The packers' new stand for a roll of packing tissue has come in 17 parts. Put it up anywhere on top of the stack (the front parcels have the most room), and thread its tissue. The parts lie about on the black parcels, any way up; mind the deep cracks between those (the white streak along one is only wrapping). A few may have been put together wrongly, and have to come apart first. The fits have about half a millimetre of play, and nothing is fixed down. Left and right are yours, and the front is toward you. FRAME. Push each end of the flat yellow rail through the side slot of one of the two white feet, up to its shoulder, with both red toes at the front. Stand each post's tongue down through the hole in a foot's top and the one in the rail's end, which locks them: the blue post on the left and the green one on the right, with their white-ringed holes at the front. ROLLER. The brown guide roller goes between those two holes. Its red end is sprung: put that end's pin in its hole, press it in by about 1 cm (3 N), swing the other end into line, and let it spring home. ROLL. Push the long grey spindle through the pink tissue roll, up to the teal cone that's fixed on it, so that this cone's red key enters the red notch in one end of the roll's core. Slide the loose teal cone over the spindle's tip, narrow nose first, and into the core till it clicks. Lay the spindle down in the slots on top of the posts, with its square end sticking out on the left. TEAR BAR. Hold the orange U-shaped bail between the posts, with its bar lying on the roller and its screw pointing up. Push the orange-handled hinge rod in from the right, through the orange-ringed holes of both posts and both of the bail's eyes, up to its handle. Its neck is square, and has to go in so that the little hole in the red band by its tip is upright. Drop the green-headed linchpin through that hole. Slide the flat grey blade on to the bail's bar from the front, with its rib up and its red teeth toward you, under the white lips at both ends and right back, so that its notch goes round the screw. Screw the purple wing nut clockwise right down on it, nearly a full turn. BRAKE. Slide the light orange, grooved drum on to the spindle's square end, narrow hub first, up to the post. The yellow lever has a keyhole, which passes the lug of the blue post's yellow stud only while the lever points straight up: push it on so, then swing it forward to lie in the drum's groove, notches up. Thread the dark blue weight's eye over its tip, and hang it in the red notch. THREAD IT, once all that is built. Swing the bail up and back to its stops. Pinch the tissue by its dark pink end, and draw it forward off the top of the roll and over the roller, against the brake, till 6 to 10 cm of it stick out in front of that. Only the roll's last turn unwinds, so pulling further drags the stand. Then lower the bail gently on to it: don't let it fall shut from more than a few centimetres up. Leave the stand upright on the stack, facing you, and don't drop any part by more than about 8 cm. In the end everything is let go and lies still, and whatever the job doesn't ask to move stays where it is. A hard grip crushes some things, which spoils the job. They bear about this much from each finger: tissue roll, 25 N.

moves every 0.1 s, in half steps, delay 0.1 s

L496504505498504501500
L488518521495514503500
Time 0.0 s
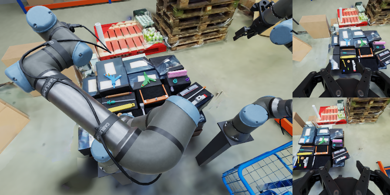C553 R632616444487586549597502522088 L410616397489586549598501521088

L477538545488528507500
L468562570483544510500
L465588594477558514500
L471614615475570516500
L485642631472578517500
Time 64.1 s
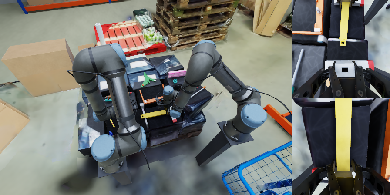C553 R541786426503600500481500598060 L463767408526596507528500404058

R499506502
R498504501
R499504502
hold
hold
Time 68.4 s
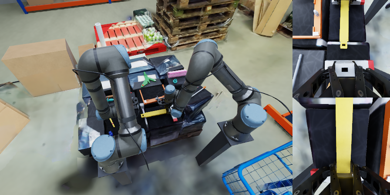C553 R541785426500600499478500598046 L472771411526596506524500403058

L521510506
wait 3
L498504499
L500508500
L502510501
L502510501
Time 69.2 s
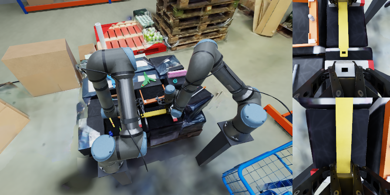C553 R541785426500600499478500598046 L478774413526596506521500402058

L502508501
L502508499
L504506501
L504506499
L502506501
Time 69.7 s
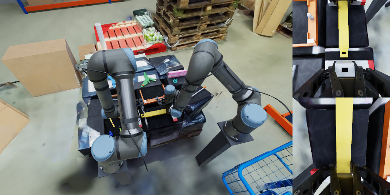C553 R541785426500600499478500598046 L478775413526596506521500402058

L502508499
L502508501
L502508501
L502506501
L502506499
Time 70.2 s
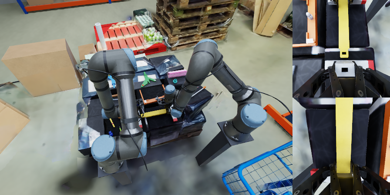C553 R541785426500600499478500598046 L478777413526596506521500402058

L502506499
L502508501
L502506501
hold
hold
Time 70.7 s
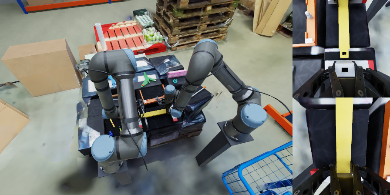C553 R541785426500600499478500598046 L479778413526596506521500402058

hold
L502502499
L504502499
L504502499
L504502501
L504504501
L506504502
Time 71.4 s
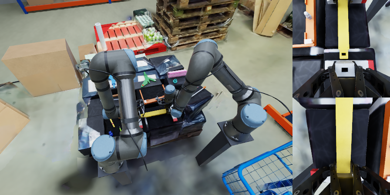C553 R541785426500600499478500598046 L480778413526596506521500402058

L504504501
L504502501
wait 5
L501502502
hold
hold
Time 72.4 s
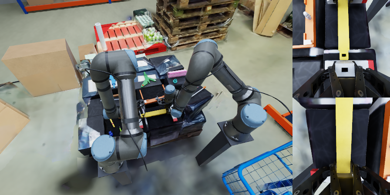C553 R541785426500600499478500598046 L480779413526596506521500402058

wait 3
L504500501
L508500502
L510500503
L508500500
L508500500
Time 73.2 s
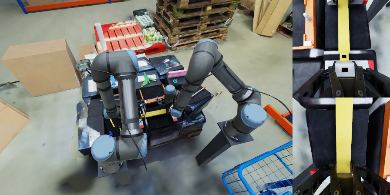C553 R541785426500600499478500598046 L482779414526596506521500402058

L508500500
L512500503
L514500502
L514500502
L510500503
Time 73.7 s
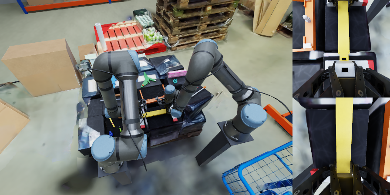C553 R541785426500600499478500598046 L484779414526596506521500402058

L510500503
L510500503
L510500503
L508500502
L508500502
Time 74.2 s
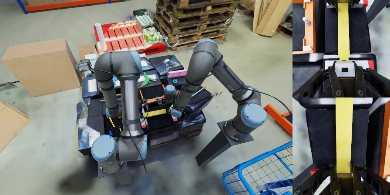C553 R541785426500600499478500598046 L486779415526596506521500402058

L506500502
L504500501
L504500501
L506500502
L506500502
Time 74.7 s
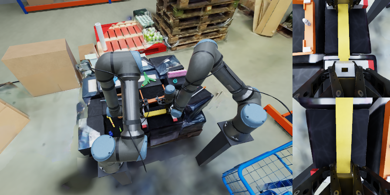C553 R541785426500600499478500598046 L488779415526596506521500402058

L506500502
L504500501
L506500502
L504500501
L504500501
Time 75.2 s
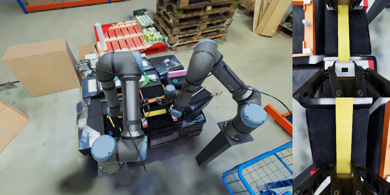C553 R541785426500600499478500598046 L489779415526596506521500402058

L502500501
L504500501
L504500501
L504500501
hold
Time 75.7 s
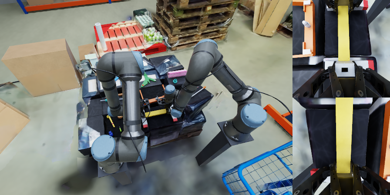C553 R541785426500600499478500598046 L490779415526596506521500402058

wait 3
L500502500
R500504500 L500504500
R500506500 L501506498
R500506500 L501506498
R501506498 L501504498
R501506498
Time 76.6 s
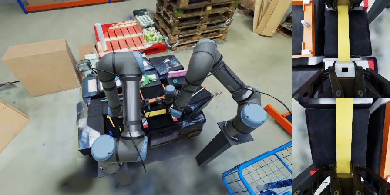C553 R541785426500600499478500598046 L490780415526596506521500402058

R501506498 L500504500
R500508500 L500504500
R500508500 L500506500
R500508500 L500504500
R500506500
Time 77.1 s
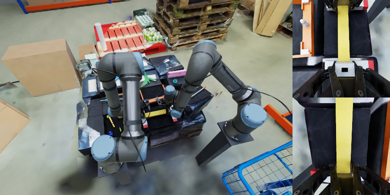C553 R541786426500600499478500598046 L490781415526596506521500402058

R500504500
hold
hold
R500502500500500500516 L500500500502500501515
R500502500500500500516 L500500500502500501515
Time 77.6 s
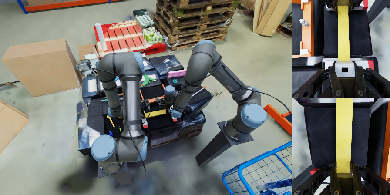C553 R541787426500600499478500598046 L490781415526596506521500402058

R500502500500500500516 L500500500500500500515
R502502499501500498511 L500502500498500499510
hold
hold
hold
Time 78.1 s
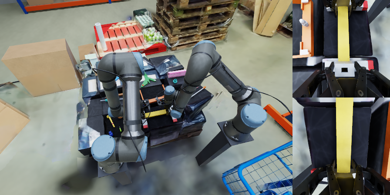C553 R541787426500600500478500598061 L490781415526596506521500402072

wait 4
R500488500 L497490497
R500476500 L495478496
R499474502 L494478498
R499474502 L496476501
R500472500 L494474498
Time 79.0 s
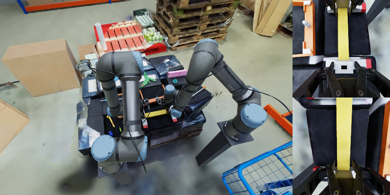C553 R541784426500600500478500598061 L489778415526596506521500402072

R500464500 L492466498
R500468500 L492472498
R499470502 L494472500
R500468500 L494472500
R500466500 L492468500
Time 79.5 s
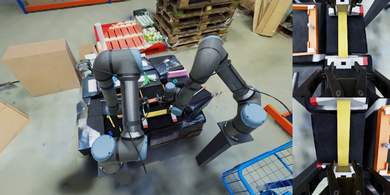C553 R541777426500600500478500598061 L488772414526596506521500402072

R502470501 L494472500
R500482500 L496484499
R500492500 L500494500
hold
hold
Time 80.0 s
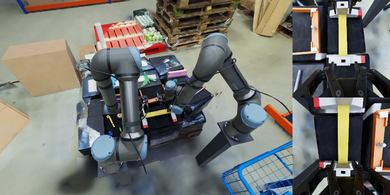C553 R541773426500600500478500598061 L486768414526596506521500402072

hold
L498502508
L491506523501506502500
L480512546501514504500
L470516568500522506500
L458518590498526506500
L449518606498532506500
L437514619498538506500
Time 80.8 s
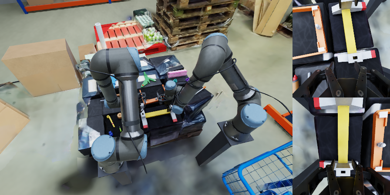C553 R541773426500600500478500598061 L481771428523597502507501400072

L430508628498544506500
L421500631498546506500
L415490630497548503500
L408480626495548503500
L403470622496550501500
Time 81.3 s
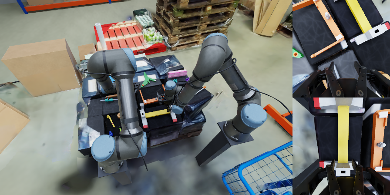C553 R541773426500600500478500598061 L463771457519598493472499404072

L404462612496550501500
L404454602496548499500
L409450586494546498500
L412448575495542496500
L420448560495538496500
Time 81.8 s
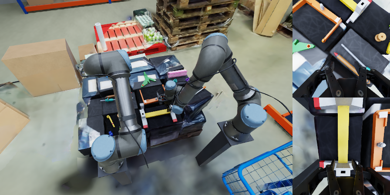C553 R541773426500600500478500598061 L442760481515597483438496422072

L430452547495532496500
L444460534497528497500
L458470523497520497500
L475482514499512498500
L488492505
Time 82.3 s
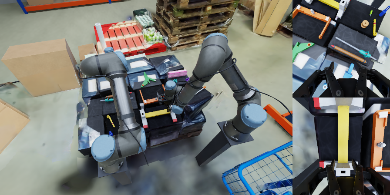C553 R541773426500600500478500598061 L429751491513596477422496438072

hold
hold
hold
hold
L491502510500504500479
L484500518500510500479
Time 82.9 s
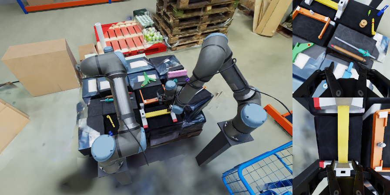C553 R541773426500600500478500598061 L428750491513596477421496439072

L478500525500512500481
L480500526500512500500
L478502525498512501500
L478502525498512501500
L479502523498512499500
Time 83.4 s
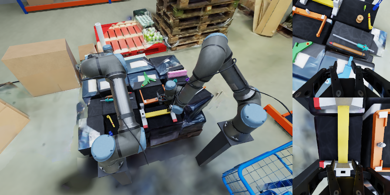C553 R541773426500600500478500598061 L423750497511596475416496446052

L484502520500510500500
L484504520500510500500
L484506520499512502500
L484506520500514500500
L482506518500512500500
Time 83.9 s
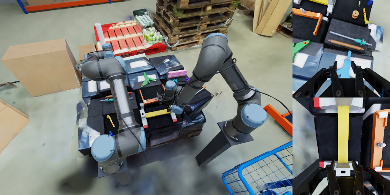C553 R541773426500600500478500598061 L419750502508596474411495454052

L485506516498510499500
L485506515498510499500
L488504513498510499500
L490504512500508500500
L491504510
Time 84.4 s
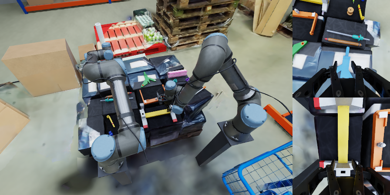C553 R541773426500600500478500598061 L416751506506596473408495462052

L491506508500506500500
L492508506500508500500
L492508506500510500500
L495508505499508502500
L494506507499506502500
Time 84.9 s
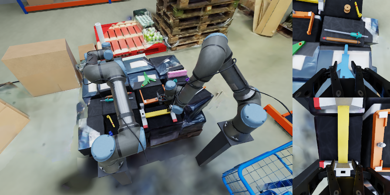C553 R541773426500600500478500598061 L414752507505596473406495467052

L496506505498506499500
L499506504498506499500
L499506504
L498506501500504500500
L499504504
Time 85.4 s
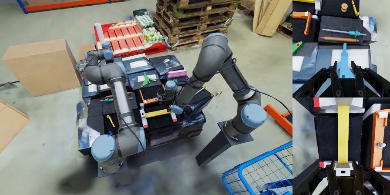C553 R541773426500600500478500598061 L412753509503596473405495471052

L499504502500506500500
L499504504
L498506501
L499506504500504500500
L499504504
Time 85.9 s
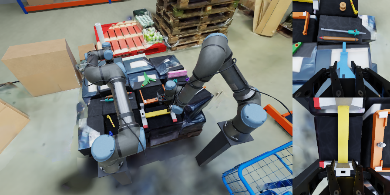C553 R541773426500600500478500598061 L412754509502596473404495473052

L499504504500506500500
L499504502
L499506502498504499500
L499504502
L499504502
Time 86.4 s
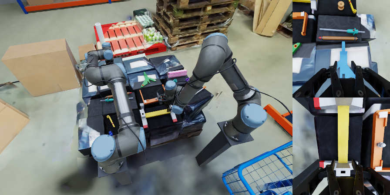C553 R541773426500600500478500598061 L411754510502596472403495476052

hold
hold
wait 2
L501512496
L502522492
L501530490
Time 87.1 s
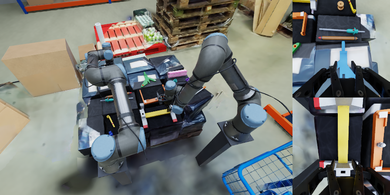C553 R541773426500600500478500598061 L411756510502596472403495477052

L500524492
L500518494
L500518494
L499516496
L497514497502502501500
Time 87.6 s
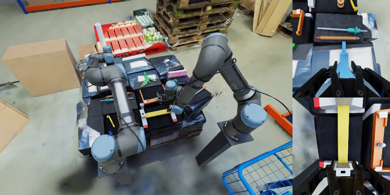C553 R541773426500600500478500598061 L411762508502596472403495477052

L497514495
L500514494
L499504498
L498506499
L498506499
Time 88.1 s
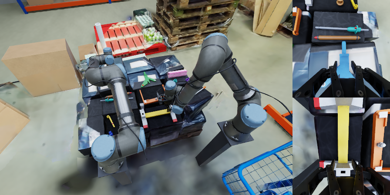C553 R541773426500600500478500598061 L411765507501596472403495478052

L498506499
L499508498
L499508496
L499508498
L499508496
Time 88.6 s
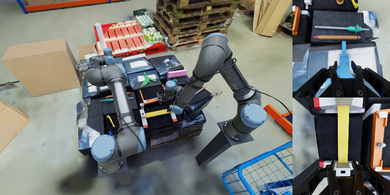C553 R541773426500600500478500598061 L411766506501596472403495478052

L498506499
L499506498
L498504499
L499506498
L499506498
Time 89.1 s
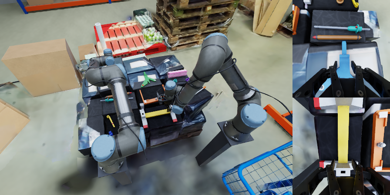C553 R541773426500600500478500598061 L411768506501596472403495478052

L499506498
L498506499
L499508498
L499506498
L499506498
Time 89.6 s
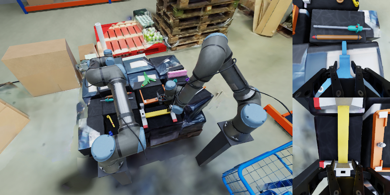C553 R541773426500600500478500598061 L412769506501596472403495478052

hold
hold
hold
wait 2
L500500500500500500460
L500500500500500500460
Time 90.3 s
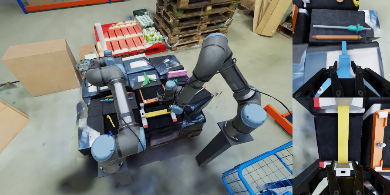C553 R541773426500600500478500598061 L411769505501596472403495478051

L500500500500500500460
L500500500500500500463
L500500500500500500463
L500500500500500500463
hold
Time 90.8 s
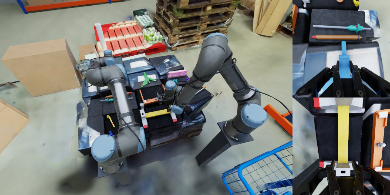C553 R541773426500600500478500598061 L411769505501596472403495478037

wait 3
L500488500
L500476500
L500464500
L499460502
L499460502
L499462502
L499462502
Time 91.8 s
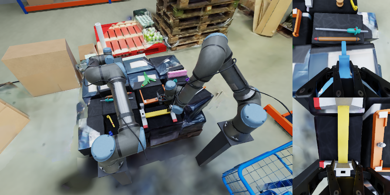C553 R541773426500600500478500598061 L411763505501596472403495478037

L499462502
L499460502
L499460502
L499472502
L499486502
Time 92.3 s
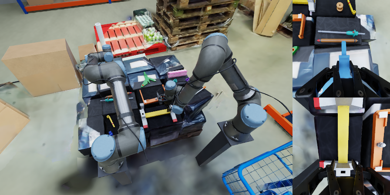C553 R541773426500600500478500598061 L411756505501596472403495478037

L499494502
L499494502
L499494502
L499496502
hold
hold
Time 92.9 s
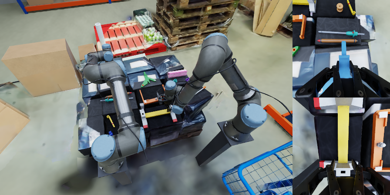C553 R541773426500600500478500598061 L411755505501596472403495478037

hold
R482498499500502506500
R438492493502508523500
R380480482501516542500
R344466470497520555500
R340454463494520559500
R365450461491516554500
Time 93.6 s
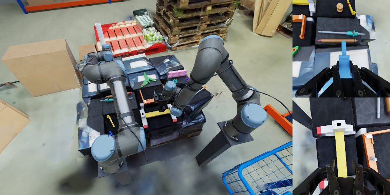C553 R520768423474596501489496599061 L411755505501596472403495478037

R411462468492510535500
R461482485496504515500
R491496495
hold
hold
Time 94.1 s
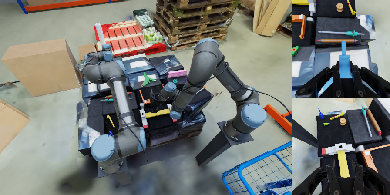C553 R505762418455589499495498600061 L411755505501596472403495478037

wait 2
L503500497498494499490
L507502490498486499490
L513504483497478497490
L517508476497472497490
L520506474495466496490
L524508467492458498490
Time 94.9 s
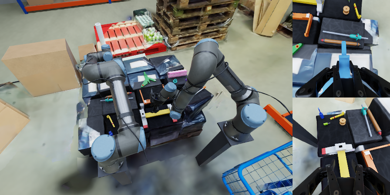C553 R505762418455589499495498600061 L414755502507596471407496464037

L527506464490454497490
L531504459488448497490
L534502456488444497490
L537502452487440496490
L541502449483438495490
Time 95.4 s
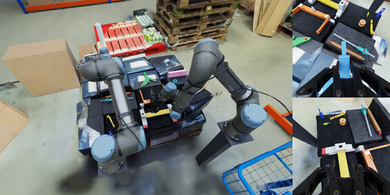C553 R505762418455589499495498600061 L420756494521593469428493431037

L541498449480436496490
L545496446478436496490
L545494444476434497490
L547492445472434496490
L547490445470432498490
